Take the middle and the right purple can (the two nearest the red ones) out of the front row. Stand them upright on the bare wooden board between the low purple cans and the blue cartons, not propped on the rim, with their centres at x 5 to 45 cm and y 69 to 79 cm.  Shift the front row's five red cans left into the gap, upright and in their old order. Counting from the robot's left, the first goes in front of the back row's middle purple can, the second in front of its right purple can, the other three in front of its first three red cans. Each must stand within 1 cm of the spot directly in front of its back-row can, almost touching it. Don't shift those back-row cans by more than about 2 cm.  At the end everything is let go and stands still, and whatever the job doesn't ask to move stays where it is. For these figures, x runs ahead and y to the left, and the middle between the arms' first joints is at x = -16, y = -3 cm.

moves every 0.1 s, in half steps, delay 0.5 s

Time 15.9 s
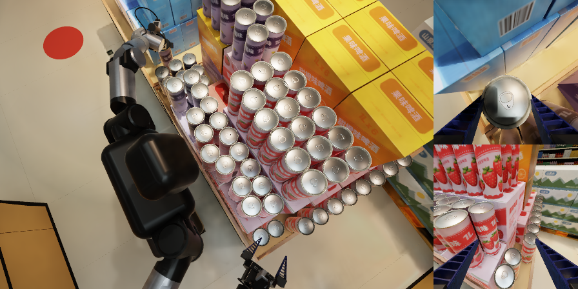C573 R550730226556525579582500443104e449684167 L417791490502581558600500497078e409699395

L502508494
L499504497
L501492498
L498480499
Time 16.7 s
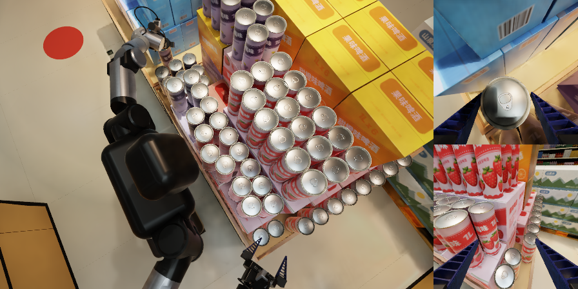C573 R550730226556525579582500443104e449684167 L417791490502582558600500497090e409698395

L503472499
L503472499
L503484499
L503494499
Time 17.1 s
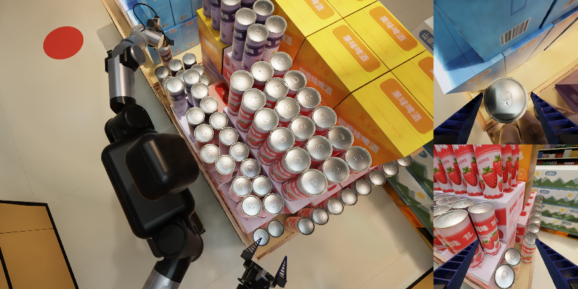C573 R550730226556525579582500443104e449684167 L417785491501581558600500497090e409693395

hold
hold
hold
L508494495e498492499
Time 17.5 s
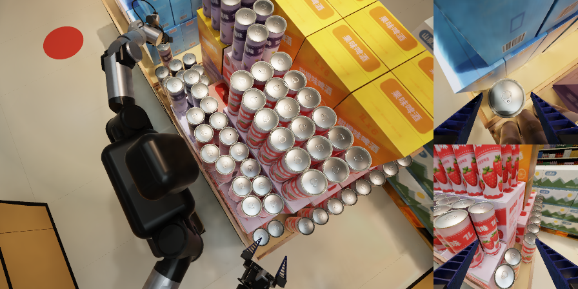C573 R550730226556525579582500443104e449684167 L417780491502581558600500497090e408689395

L525486480494508498500e492478497
L552472457483520496500e483464494
L573452435478530493500e472450489
L599428414476542489500e459440483
L610408388476556489500e447438475
